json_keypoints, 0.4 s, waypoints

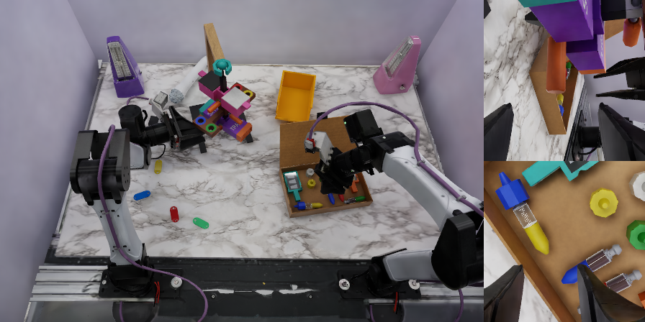R 237 -171 104, 13 53 -84, 92 -37 -9, 32. L 389 166 110, 42 -90 -11, -15 -19 97, 52. Camera -175 60 936, 50 -1 -87, 0 -100 1
{"right": {"points": [221.1, -235.4, 204.5, 213.0, -161.7, 106.6, 261.2, -181.1, 101.9]}, "left": {"points": [338.2, 273.7, 123.5, 383.5, 158.8, 144.8, 394.3, 172.5, 75.3]}}

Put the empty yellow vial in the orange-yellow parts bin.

{"right": {"points": [240.1, -224.5, 193.2, 197.9, -156.3, 100.3, 248.4, -157.1, 91.0]}, "left": {"points": [338.2, 273.7, 123.5, 383.5, 158.8, 144.9, 394.2, 172.6, 75.0]}}
